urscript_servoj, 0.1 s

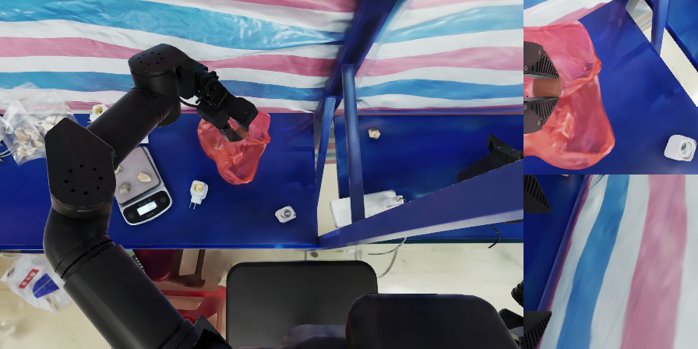R joints 2 -22 -34 -119 10 56 68, 484 -440 158, 75 32 -58, 38 -92 -2, 108. L joints 78 136 54 -73 24 -19 -59, 494 213 94, -4 -29 -96, -80 58 -14, 22. Camera 172 155 951, 23 0 -97, 0 -100 0
servoj([0.0408, -0.3898, -0.6009, -2.0828, 0.1660, 0.9785, 1.1854]) # right
rq_move(0) # right
servoj([1.3631, 2.3777, 0.9362, -1.2656, 0.4186, -0.3303, -1.0350]) # left
rq_move(203) # left

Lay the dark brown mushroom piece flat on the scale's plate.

servoj([1.3421, 2.3413, 0.9266, -1.3023, 0.4135, -0.3068, -1.0385]) # left
rq_move(208) # left
